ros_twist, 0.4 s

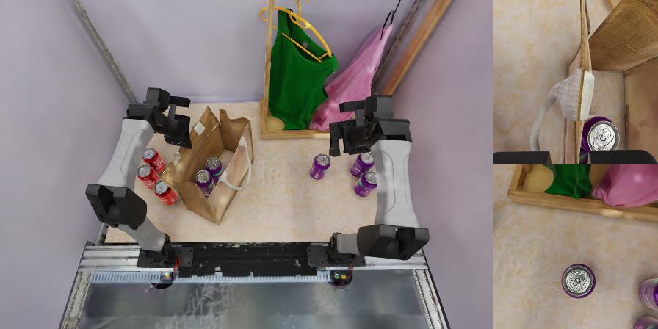R 280 -307 257, 53 17 -83, 19 -98 -7, 74. L 339 213 217, 36 -38 -85, -38 -89 24, 3. Camera -159 -17 942, 50 3 -86, 0 -100 -3

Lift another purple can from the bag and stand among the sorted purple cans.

right_twist: {linear: {x: 0.068, y: 0.277, z: 0.068}, angular: {x: 0.22, y: -0.19, z: 1.02}}
right_gripper: {position: 0.074}
left_twist: {linear: {x: 0.002, y: 0.005, z: -0.005}, angular: {x: -0.07, y: 0.03, z: 0.00}}
left_gripper: {position: 0.000}
